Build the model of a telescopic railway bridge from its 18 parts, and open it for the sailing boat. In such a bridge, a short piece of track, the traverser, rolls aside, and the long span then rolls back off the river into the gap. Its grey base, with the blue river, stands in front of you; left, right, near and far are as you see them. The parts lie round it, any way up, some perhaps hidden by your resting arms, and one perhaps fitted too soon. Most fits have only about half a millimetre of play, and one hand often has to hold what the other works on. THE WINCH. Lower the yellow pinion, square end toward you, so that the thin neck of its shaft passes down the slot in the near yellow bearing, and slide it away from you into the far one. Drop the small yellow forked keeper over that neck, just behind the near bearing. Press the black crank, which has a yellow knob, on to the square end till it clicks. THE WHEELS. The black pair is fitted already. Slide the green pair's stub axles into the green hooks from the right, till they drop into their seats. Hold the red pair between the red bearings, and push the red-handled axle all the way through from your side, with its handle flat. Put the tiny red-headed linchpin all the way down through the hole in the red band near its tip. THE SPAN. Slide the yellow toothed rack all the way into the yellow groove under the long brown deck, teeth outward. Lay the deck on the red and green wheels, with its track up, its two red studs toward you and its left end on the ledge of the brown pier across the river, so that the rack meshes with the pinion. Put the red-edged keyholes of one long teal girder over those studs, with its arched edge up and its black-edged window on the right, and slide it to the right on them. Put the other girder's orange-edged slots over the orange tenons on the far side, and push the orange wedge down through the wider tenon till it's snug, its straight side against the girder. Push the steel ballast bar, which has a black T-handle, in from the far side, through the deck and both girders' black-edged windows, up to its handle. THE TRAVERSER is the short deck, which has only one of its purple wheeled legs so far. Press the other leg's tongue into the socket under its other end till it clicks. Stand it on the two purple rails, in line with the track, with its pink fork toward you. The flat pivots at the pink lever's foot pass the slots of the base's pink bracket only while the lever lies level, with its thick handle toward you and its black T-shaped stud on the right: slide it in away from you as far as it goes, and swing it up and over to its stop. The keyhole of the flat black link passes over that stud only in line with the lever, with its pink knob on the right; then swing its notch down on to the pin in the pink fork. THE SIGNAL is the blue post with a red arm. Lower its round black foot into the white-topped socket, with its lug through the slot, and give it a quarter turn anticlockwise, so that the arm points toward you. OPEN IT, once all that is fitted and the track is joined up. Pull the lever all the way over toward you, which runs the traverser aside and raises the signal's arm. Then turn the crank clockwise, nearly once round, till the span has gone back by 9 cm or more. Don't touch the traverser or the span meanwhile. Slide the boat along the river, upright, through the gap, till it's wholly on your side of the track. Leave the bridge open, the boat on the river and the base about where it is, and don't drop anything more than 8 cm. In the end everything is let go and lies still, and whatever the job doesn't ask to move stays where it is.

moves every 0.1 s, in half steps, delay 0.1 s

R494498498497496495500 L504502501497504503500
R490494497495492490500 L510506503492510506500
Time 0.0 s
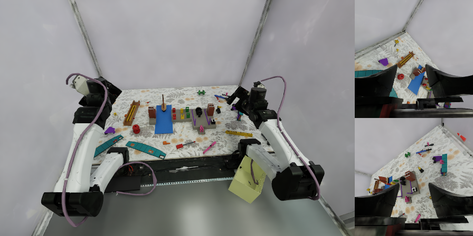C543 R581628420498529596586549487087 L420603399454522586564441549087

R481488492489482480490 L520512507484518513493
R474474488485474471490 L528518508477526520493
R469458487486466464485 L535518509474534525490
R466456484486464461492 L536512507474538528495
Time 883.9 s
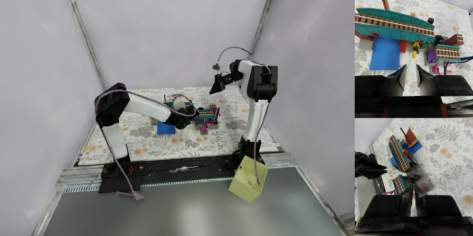C543 R552635454414549513536541584004 L508654412502548588597479509030

L520510523496506489500
L523508520498506490500
L522510514497506492500
L519512508495506493500
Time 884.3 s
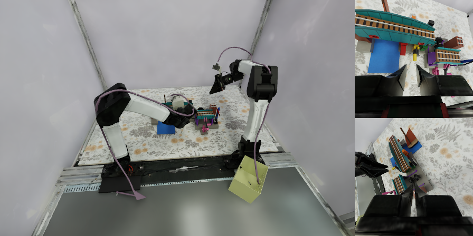C543 R552635454414549513536541584004 L509654415504547588597477508030

L519516506495506493500
L516516506494504495500
L516516506494504495500
L513516503495504496500
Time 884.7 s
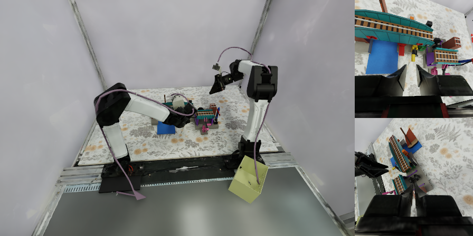C543 R552635454414549513536541584004 L509654415505547588597475508030

L511514502
L508508499
L503504500
hold
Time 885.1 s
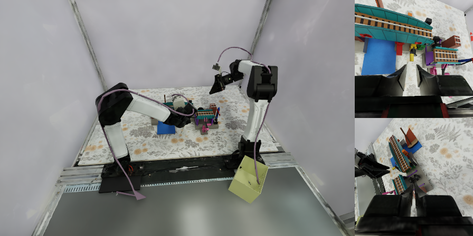C543 R552635454414549513536541584004 L511655415507548587596473506030

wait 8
L498504506
L498506509
L500508516
L501508517
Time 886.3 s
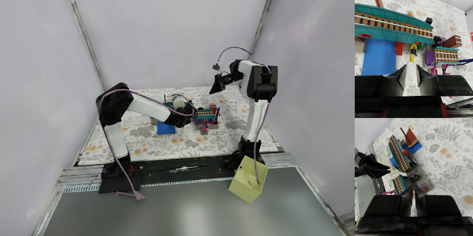C543 R552635454414549513536541584004 L510656416506549587596475507030

L504508517
L507506516
L508504515
L510504513500502497500
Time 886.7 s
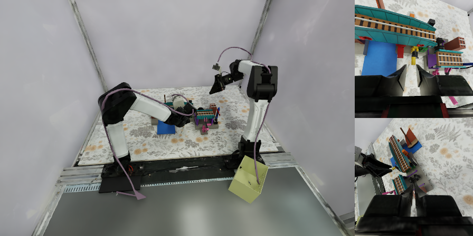C543 R552635454414549513536541584004 L510658419505548587597475508030

L511502509
L512500505
L511496502
L511494502
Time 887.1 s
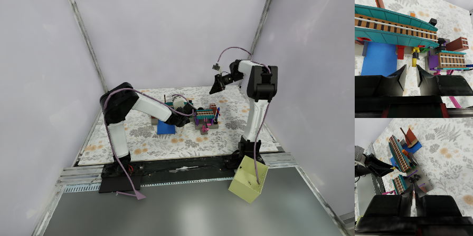C543 R552635454414549513536541584004 L510659420505549587597476508030

L510494503
L509494502
L506494502
L506494502
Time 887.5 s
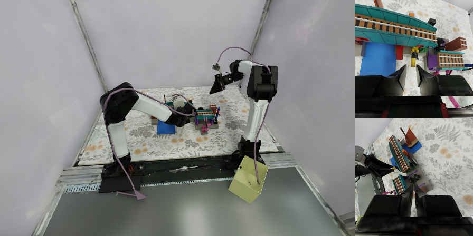C543 R552635454414549513536541584004 L510659420506549587597475507030

L504494501
L503494503
L503494503
L503494503
L503494503
L503494503
L502494501
L502496501
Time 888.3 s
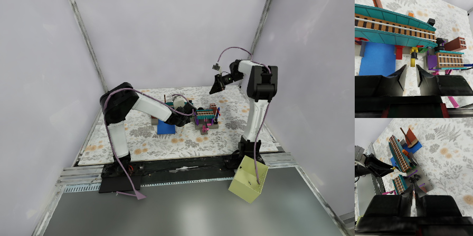C543 R552635454414549513536541584004 L511658420507548587596474507030

hold
L500500503
L500500506
L502502507
L503504508
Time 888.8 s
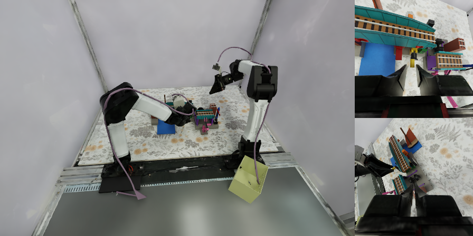C543 R552635454414549513536541584004 L511658421506548587596474507030

L503506505
L503506503
L503504503
L504504501
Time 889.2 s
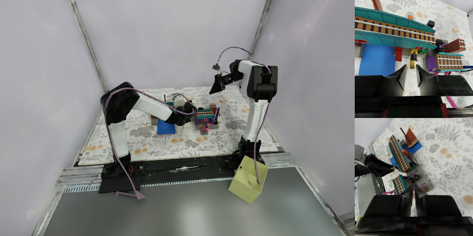C543 R552635454414549513536541584004 L511658421506548587596474507030

L503504500
hold
hold
L500502503
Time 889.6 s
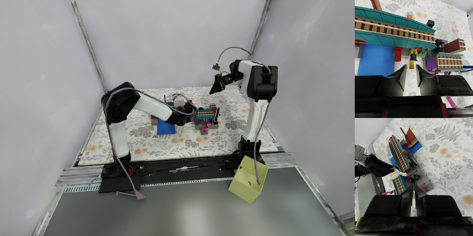C543 R552635454414549513536541584004 L511659422507548587596474507030

L499506507
L499506507
L499504504
hold
hold
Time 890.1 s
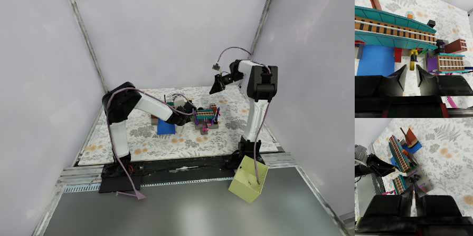C543 R552635454414549513536541584004 L511659422506548587596474507030

hold
L500498500500500500495
L500498500500500500495
L500498500500500500494
L500498500500500500494
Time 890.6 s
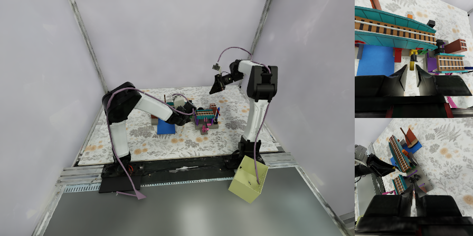C543 R552635454414549513536541584004 L511659422506548587596474507025

L500498500500500500495
L500500500500500500494
L500500500500500500494
L500500500500500500494
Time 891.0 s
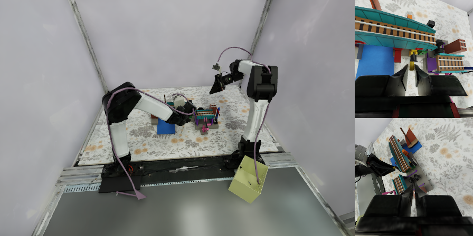C543 R552635454414549513536541584004 L511659422507548587596474507017

L500500500500500500494
L500500500500500500494
L500500500500500500495
L500500500500500500495
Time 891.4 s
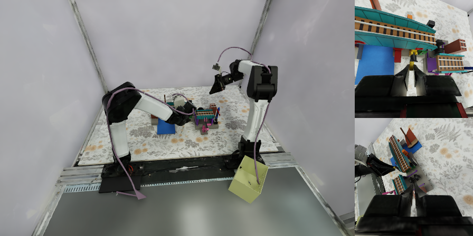C543 R552635454414549513536541584004 L511659422507548587596474507013

L500500500500500500495
L500500500500500500507
hold
hold
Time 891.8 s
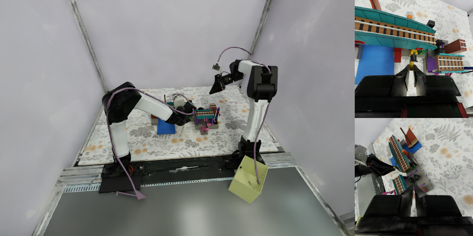C543 R552635454414549513536541584004 L511659422507548587596474507013

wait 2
L506498500
L511498499
L511498499
L514498499
L517500499
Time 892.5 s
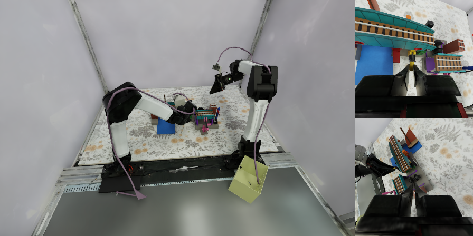C543 R552635454414549513536541584004 L513659423507549587596474506013

L518500500
L518502500
L516506500
L514506499
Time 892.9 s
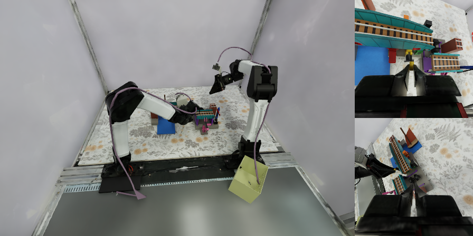C543 R552635454414549513536541584004 L516659423508549587597474505013

L514508499
L514510499
L511510499503494500500
L511512499503494500500
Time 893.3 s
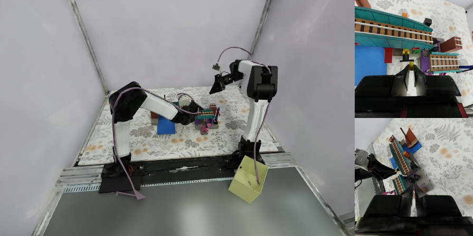C543 R552635454414549513536541584004 L519660423509549587597475505013

L508512499503494500500
L507514501503494500500
L506516500503494500500
L504516501504494498500
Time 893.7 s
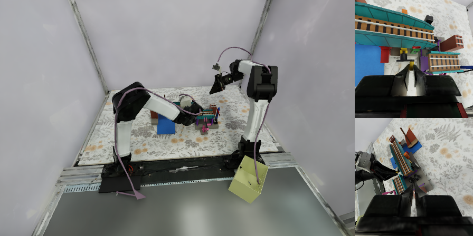C543 R552635454414549513536541584004 L520662423509550586597475505013

L504518501504494498500
L502518501506492500500
L500520500506492500500
L498520499504492498500
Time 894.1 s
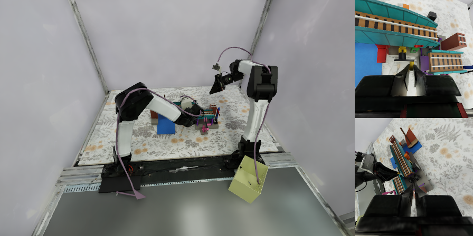C543 R552635454414549513536541584004 L521665423508550586597476505013

L494518500504492498500
L492518501504494498500
L490520502504494498500
L492520501504494498500
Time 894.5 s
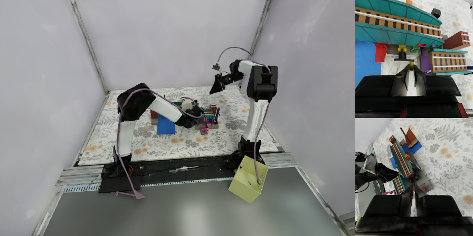C543 R552635454414549513536541584004 L521666423508550586597476505013

L491522498504496498500
L487524497503496497500
L484526497504496495500
L481528497503496497500
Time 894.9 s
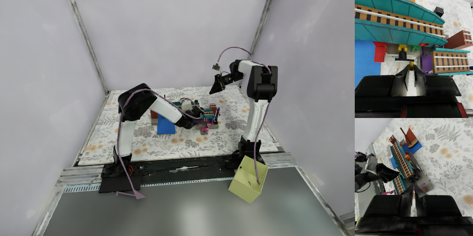C543 R552635454414549513536541584004 L521668423508549587597475505013

L477530496
L474530496
L470530495
L466530494
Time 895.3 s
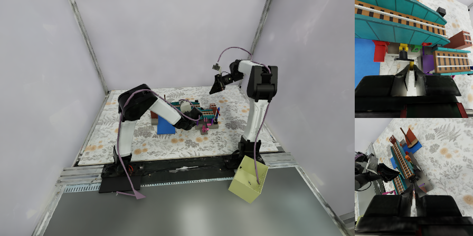C543 R552635454414549513536541584004 L521669424509548588596472505013

L463530494499496504500
L458528493498496506500
L457524495499496507500
L454520495499496507500
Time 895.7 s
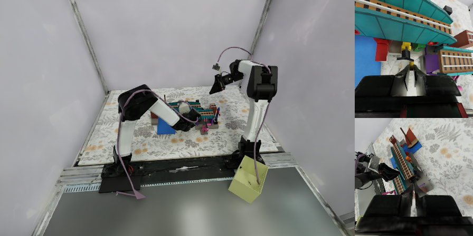C543 R552635454414549513536541584004 L519671423509548587596472506013

L456512496500496506500
L460506495
L461502493
L460498492
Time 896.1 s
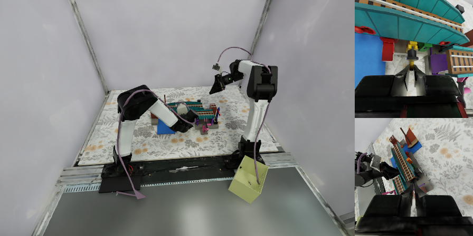C543 R552635454414549513536541584004 L515672423508548587596473506013

L460494492
L461490493
L467486493
L470484492
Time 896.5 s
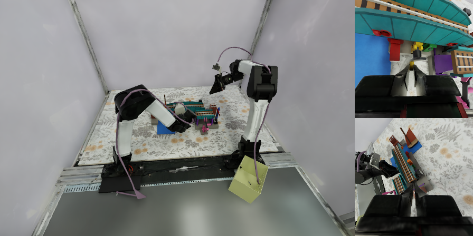C543 R552635454414549513536541584004 L512672423507548587596474507013

L471482494
L471480494
L474476493
L475474495
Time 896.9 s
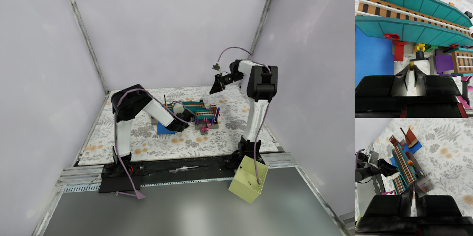C543 R552635454414549513536541584004 L510671423507549587597475507013

L478472495
L483470496
L485470495
L491468495
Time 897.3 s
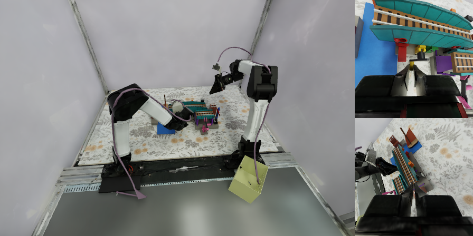C543 R552635454414549513536541584004 L508668423506549587597476507013

L495468496
L498466496
L500470497
L503468497
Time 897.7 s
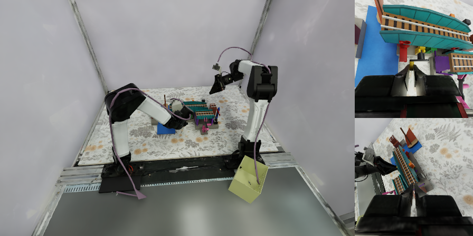C543 R552635454414549513536541584004 L508666422506549587597476507013

L505466497
L505468497
L507470498
L507472498504500495500
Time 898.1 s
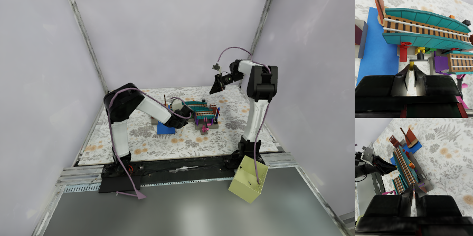C543 R552635454414549513536541584004 L508665422505550587597477507013

L507474498504500495500
L507474498504500495500
L507474498505500494500
L504476498505500494500
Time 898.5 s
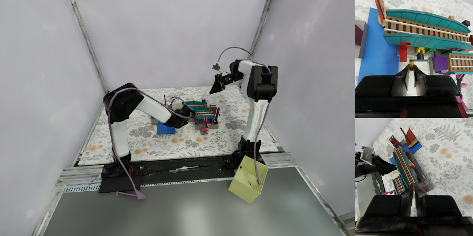C543 R552635454414549513536541584004 L508664422505550587597477507013

L502482501504498495500
L500494500
L496502502
L494506500
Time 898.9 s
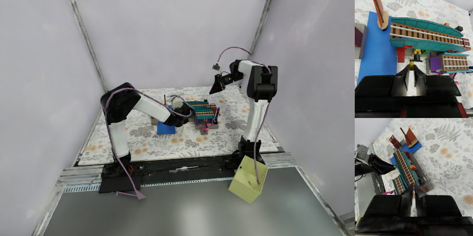C543 R552635454414549513536541584004 L509661422507548587596474506013

L494506500
L494506500
L494506500
L494506500
L494506500
L496506499
L494506500
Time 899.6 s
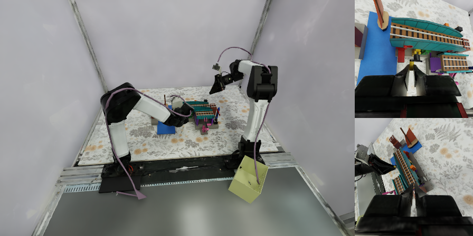C543 R552635454414549513536541584004 L509661422507548588596474507013

L496506499
L496506499
L496506499
L496506499
L496506499
L496506499
L496506499
L496506499
L498506499499500502517
L498506499499500502517
L498506499499502502514
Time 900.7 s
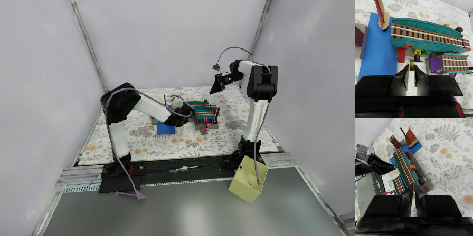C543 R552635454414549513536541584004 L508661423505547588596475508028

L503508497
L504506495
L504506495
L504506495
L503506497
L504504498
L504502498
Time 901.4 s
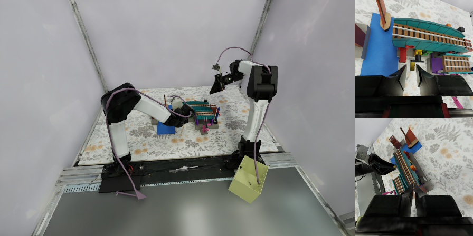C543 R552635454414549513536541584004 L508662422505547588597475508029

L504500498
hold
hold
hold
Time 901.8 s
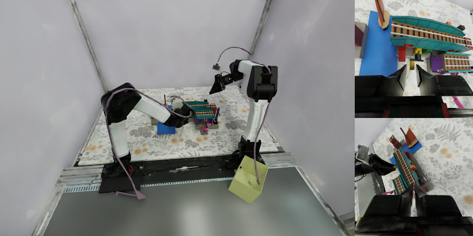C543 R552635454414549513536541584004 L508662422506548587597475507029

hold
L500490497
L498482493
L496468483
L492454475
L482436482500498503500
L474426491499498507500
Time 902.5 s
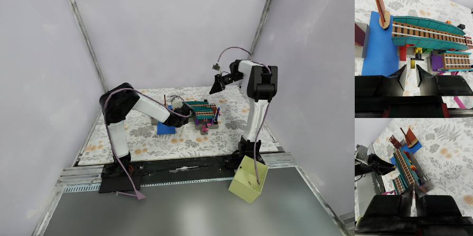C543 R552635454414549513536541584004 L508659420507549587597476506029

L454416516501496514500
L445408537502496520500
L435410557502494523500
L434418565500496524500
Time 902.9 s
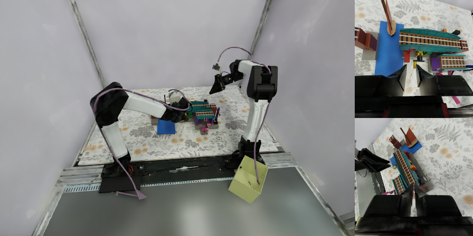C543 R552635454414549513536541584004 L501650424502549587598483508029

L440430564499498526500
L457448544499500520500
L460458550498502517500
L460470556497502516500
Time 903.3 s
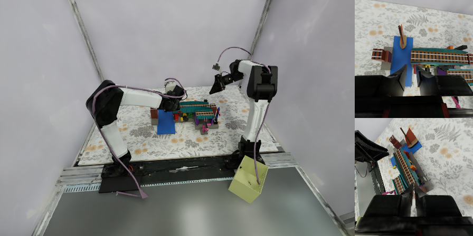C543 R552635454414549513536541584004 L493644433495549587599492510029

L453474573497500516500
L465478562497500513500
L472486560498506509500
L479488556500508503500
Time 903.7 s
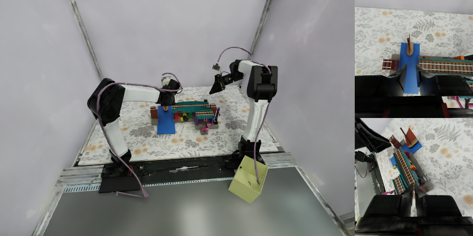C543 R552635454414549513536541584004 L485643442490551586599500512029

L479484558503508500500
L487478552505506497500
L501476548508508497500
L511474546510508495500
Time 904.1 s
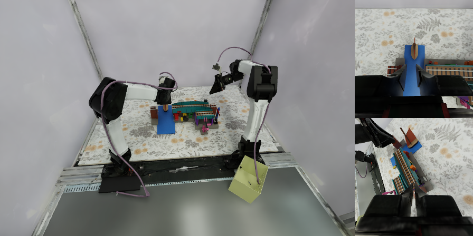C543 R552635454414549513536541584004 L480646447490553584599503510029

L511476546511506493500
L509476545508504494500
L507474541509502492500
L510470535509502492500
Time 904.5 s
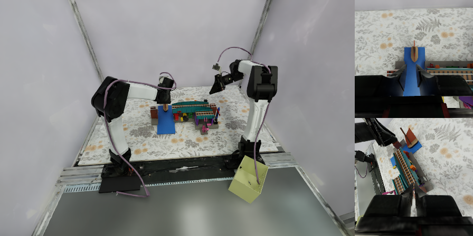C543 R552635454414549513536541584004 L480648451492553584600504507029

L511470533509500492500
L511472533509500492500
L511474536509500492500
L508474531508500494500
